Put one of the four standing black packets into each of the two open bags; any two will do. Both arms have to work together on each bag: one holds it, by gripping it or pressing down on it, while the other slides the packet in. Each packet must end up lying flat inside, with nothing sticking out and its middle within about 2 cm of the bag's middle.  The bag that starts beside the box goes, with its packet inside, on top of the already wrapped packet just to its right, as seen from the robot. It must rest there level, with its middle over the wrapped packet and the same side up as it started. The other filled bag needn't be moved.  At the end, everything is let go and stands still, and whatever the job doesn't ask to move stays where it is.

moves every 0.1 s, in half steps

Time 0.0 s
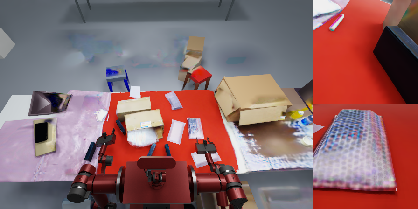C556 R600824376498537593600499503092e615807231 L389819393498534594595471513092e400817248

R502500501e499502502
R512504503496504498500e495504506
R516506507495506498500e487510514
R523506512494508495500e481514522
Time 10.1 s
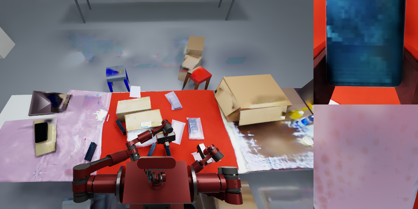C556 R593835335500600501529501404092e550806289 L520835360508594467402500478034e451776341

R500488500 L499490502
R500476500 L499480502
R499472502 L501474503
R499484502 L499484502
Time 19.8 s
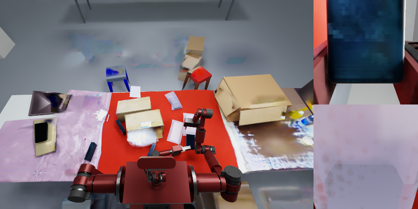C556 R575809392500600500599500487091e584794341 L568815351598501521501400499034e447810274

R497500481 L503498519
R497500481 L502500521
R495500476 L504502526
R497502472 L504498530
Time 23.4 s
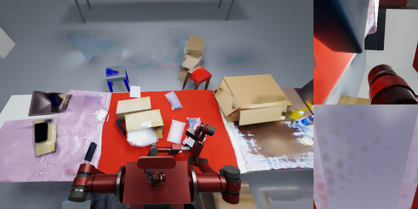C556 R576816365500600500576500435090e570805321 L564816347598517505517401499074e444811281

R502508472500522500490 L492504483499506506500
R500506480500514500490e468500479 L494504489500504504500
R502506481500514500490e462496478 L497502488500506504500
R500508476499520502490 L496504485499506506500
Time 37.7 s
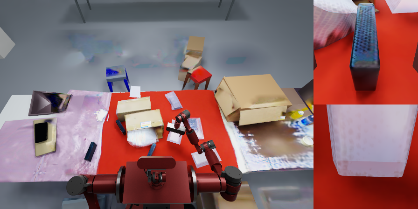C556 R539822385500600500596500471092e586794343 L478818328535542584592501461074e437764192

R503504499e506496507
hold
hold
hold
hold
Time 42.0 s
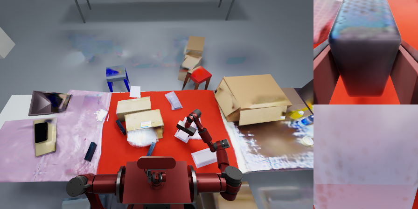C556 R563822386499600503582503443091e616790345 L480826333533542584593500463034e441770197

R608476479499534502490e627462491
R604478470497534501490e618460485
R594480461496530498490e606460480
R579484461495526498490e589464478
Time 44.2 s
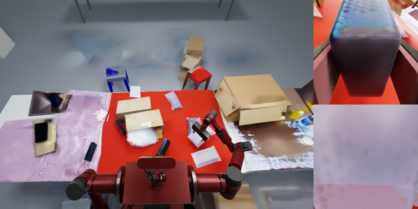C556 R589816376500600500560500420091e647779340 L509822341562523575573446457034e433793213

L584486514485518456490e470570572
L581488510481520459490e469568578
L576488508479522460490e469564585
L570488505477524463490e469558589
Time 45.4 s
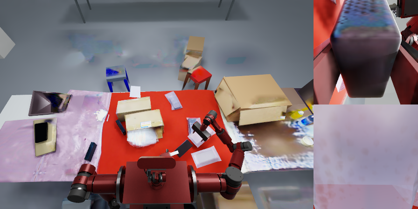C556 R589816376500600500560500420091e647779340 L543819343595501531505401486034e415820266

L510498511480516491490e482506569
L506498511483512494490e484504559
L502498510486508496490e486502546
L501498507493506497490e490500533
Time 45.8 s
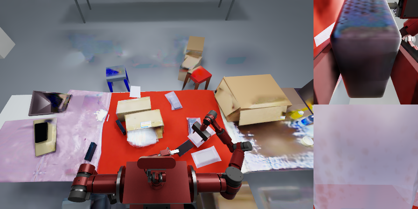C556 R589816376500600500560500420091e647779340 L544819345597499523500400498034e412821277

L500500504495504498490e495500520
Le499500508
hold
hold
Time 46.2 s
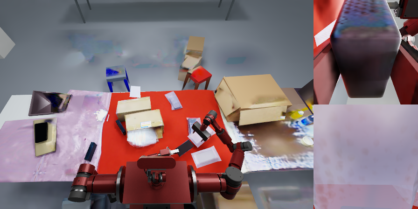C556 R589816376500600500560500420091e647779340 L544819345598499522500400499034e411821279

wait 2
R496500498 L504500502
R495500496 L505500502
R495500496 L505500502
R495500496e478522495 L505500504e523498482
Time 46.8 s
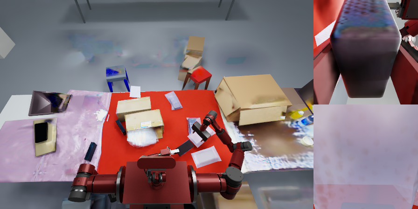C556 R589815376500600500560500420091e646780340 L545819346598500522500400499034e412821279

R495500496e474526495 L505500504e528496477
R492504494 L505498502
R495502498
hold
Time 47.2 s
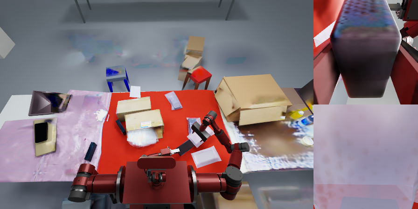C556 R588815375500600500560500420091e643783339 L545819346598500522500400500034e415820277

Le508498493
Le508498493
hold
hold
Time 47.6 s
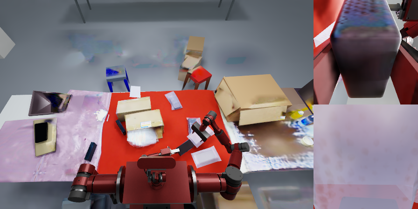C556 R588815375500600500560500420091e643783339 L545819346598499522500400499034e416820277

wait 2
R491498491 L506502511
R482500485 L512504521
R482500487 L511502520
R482500487e474518499 L514500517
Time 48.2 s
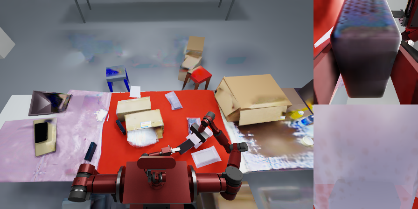C556 R585815373500600500560500420091e641784340 L547820350598500522500400500034e418820280

R479500484e468522499 L520500518e529494509
R475502482 L525500518e533492508
R485500489 L515498511
R485500489 L515498511
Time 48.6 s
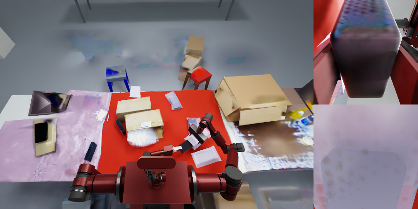C556 R581815370500600500560500420091e636787340 L551820353598500522500400500034e422819282

R481500485 L519500515
R475500482e470518499 L522500519
R485500489e475516497 L514500513
R483500488 L515498511
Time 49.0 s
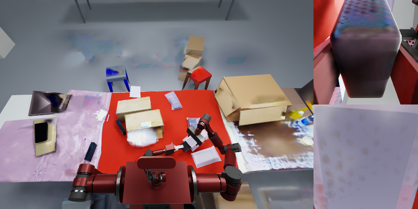C556 R577815367500600500560500420091e631790340 L555821355598500521500400500034e426817286

R481500485 L520500513499500502490
R477500483 L523498517
R485500489 L516498514
R493500497 L506498505500500500523
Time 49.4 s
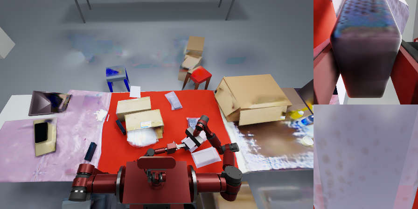C556 R574815365500600500560500420091e628791340 L559820358598500521500400500039e429816288

L500500500500500500523
L500500500500500500512
hold
hold
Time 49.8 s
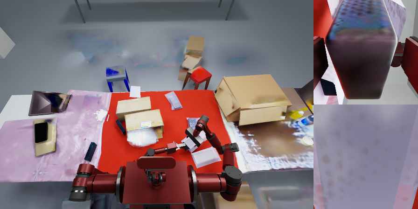C556 R573815365500600500560500420091e628791340 L559820358598500522500400500057e429816288

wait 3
R510500507 L490500493
R520500513 L480500487
R521500516 L479502484
R511504520500494500490 L492502494499500502518
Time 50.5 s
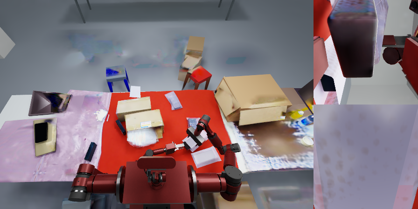C556 R576816367500600500561500421091e630790340 L556819357598500522500400500063e427817286

R499506526500490500490 L504498506498498504518
R497508527500488500490 L508496510499498506500
R497506527500488500490 L508494510499498506500
R498504519500492500490e488504503 L506496507
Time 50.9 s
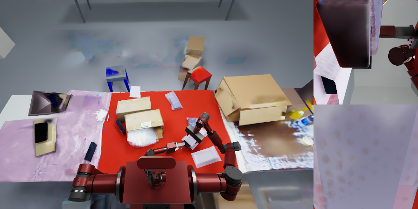C556 R576817372500600500567500426091e631788341 L557819358597504523504400501075e430816285

R497506521500492500490e487506501 L508498506498498504500
R494510524500490500490 L508498510498498505500
R495510526500488500490 L510496511500498504500
R497508527500488500490 L512496512500498504500
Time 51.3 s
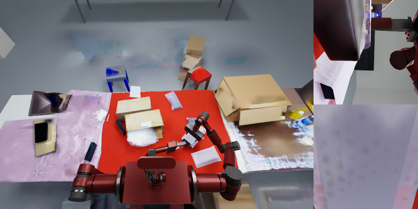C556 R575819377501600499573499431091e630788342 L559818360597507525507400501075e433815284

R498504519500492500490 L507498508
R497508516500492500490 L507500508500498504500
R495512522500488500490e485506500 L510502511499498506500e528490491
R496512524500488500490e482508501 L512500512498498505500
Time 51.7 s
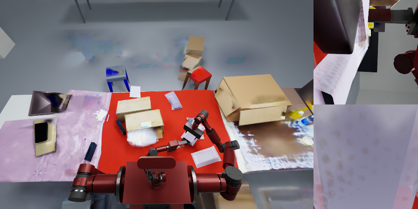C556 R575821381501600500577499436091e629788343 L560818362596510526510401502075e438814284

R494512524500488500490 L512500512498498505500
R495508515500492500490 L508500506
R497512512500494500490 L506508507
R496520514500492500490 L505518509
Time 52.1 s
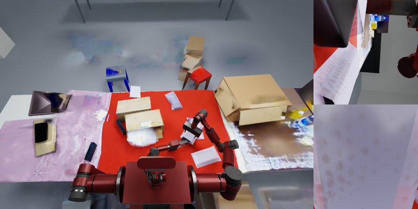C556 R574824385500600500582499442091e627788344 L563819364596513526513401503075e441812284

R495524515500492500490e487512494 L506520511499498502500
R496520514500494500490e485512493 L504518511
R497510507 L507512514
L514502522
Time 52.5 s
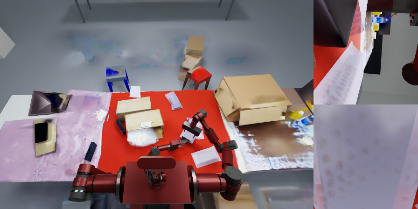C556 R573827387501600500583499445091e626789343 L564823366595514527514401504075e441811287

L517498525
L515496524
L510498518
Re488510492 L510500518
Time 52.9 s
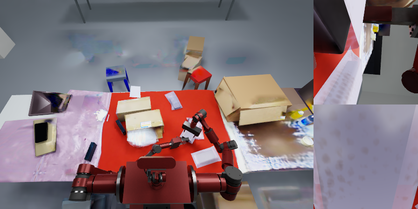C556 R573827388501600500584499445091e625789343 L567823371595514527514401504075e443809293

Re486512492 L514500522
L517498525
L515498524
L510498518
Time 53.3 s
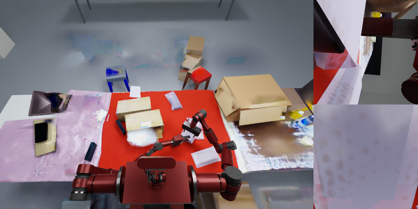C556 R573827387500600500584500445091e624790342 L570823375595514527514401504075e445807298

L510498518
L514498522
L515498524
Re490510493 L515498524
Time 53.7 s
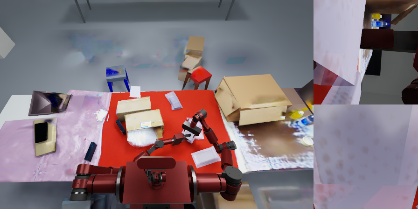C556 R573827388500600500583500445090e624790342 L572823379595514527514401504075e446805303

Re488510492 L511498518
L507498510
L503500503
L503500503
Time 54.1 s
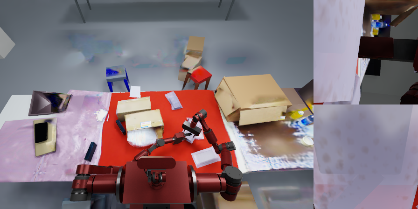C556 R573827388501600500583500445090e623791342 L574823381595514527514401504075e447803306

L502500505
R507500510 L495498496
R513500519 L488496483
R515500524 L486498478
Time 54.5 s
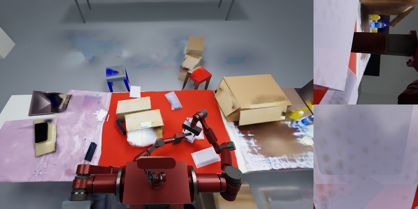C556 R574827389500600499584499445090e623791342 L573821381595513527513401504075e447804305

R513500519 L489502482
R513500519e493502501 L490498482
R516500523e493500501 L488498479
R515500524 L486500478
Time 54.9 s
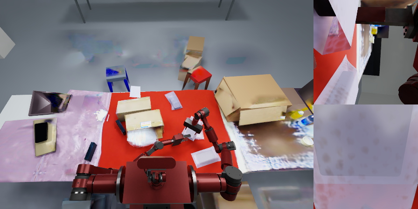C556 R577827393500600500584500445090e623790343 L571821377595513527513401503075e446806300

R511500518 L489500482
R515500505 L492492488
R523500493 L492486488
R527500488 L492484488
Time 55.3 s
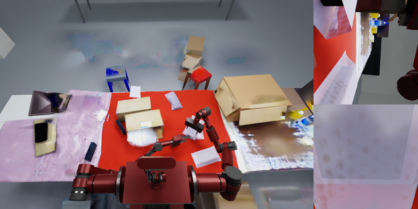C556 R581827395500600500584500445090e625789343 L568819374595514527513401504075e445808295

R521500492 L496488489
R511500496500500500514 L494486489
Re489508495 L492484488
Re486510496 L492484488
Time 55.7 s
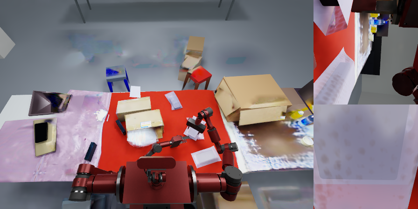C556 R584826394500600500584500445094e626790341 L567816371595514527514401504075e445809291

L495490491
R500494500 L497496497
R500488500
R500486500
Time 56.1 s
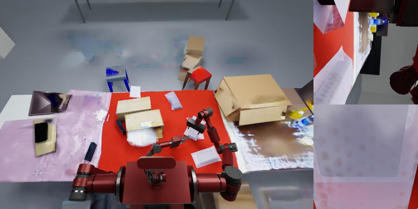C556 R584826394501600500584499445093e626791341 L566815370595514527513401503075e446809290

R500486500
R500486500
R500488500
R500492500
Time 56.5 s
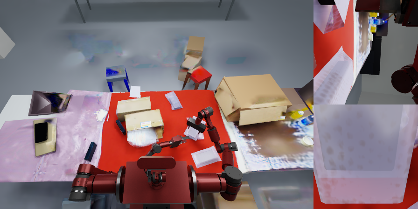C556 R584823394501600500584499445093e625790342 L566815370595514527513401504075e446809290

R500494500
R500492500e485506500
R498492499e485506500
R498494499
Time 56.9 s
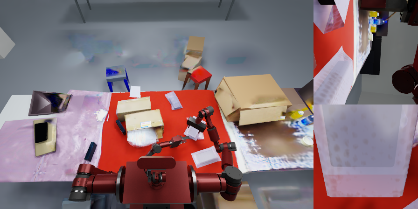C556 R584821394500600500584500445093e624790343 L566815370595514527513401504075e446809290

R500494500
R500494500
R500494500
R500494500
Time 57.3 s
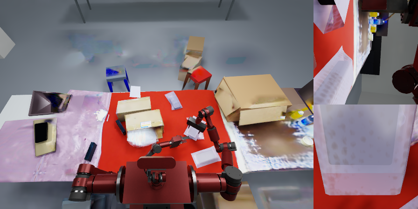C556 R584821394501600500584499445093e624790343 L566815370595514527513401504075e446809290

R500494500
R500494500
R500494500e485506500
R500492500e483506499
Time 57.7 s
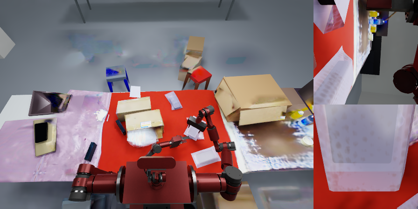C556 R584818394500600500584500445093e622789344 L566815370595514527513401504075e446809290

R498494499
hold
hold
hold
hold
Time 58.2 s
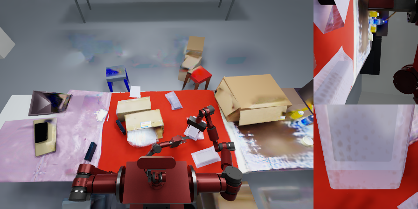C556 R583818394500600500584500445093e622789344 L566815370595514527513401504075e446809290

hold
hold
hold
hold
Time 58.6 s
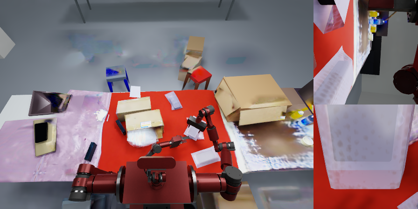C556 R584818394500600500584500445093e621789344 L566815370595514527513401504075e446809290

hold
hold
hold
hold
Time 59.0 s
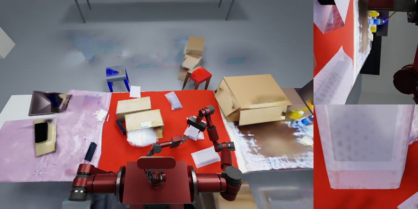C556 R583818394500600500584500445093e621789344 L566815370595514527513401504075e446809290

hold
hold
hold
hold
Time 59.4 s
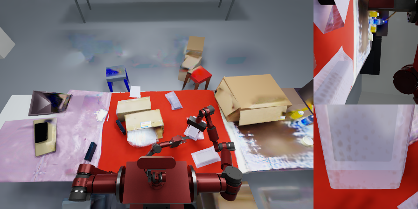C556 R583818394500600500584500445093e621789344 L566815370595514527513401504075e446809290

done
